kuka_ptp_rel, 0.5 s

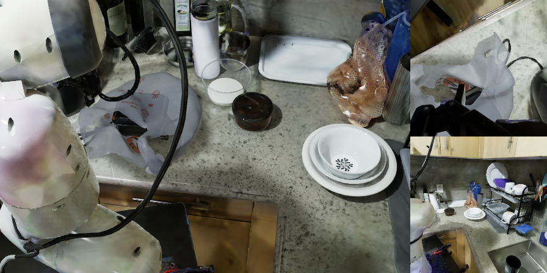R joints 48 -7 42 -141 7 138 42, 476 1 208, 4 1 -100, 74 67 4, 89. Camera -432 -84 1045, 65 -15 -75, -23 -97 0

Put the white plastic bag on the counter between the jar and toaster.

PTP_REL {A1 -0.18, A2 -0.13, A3 0.20, A4 -0.07, A5 0.12, A6 -0.01, A7 -0.08}
GRIP(89.6)
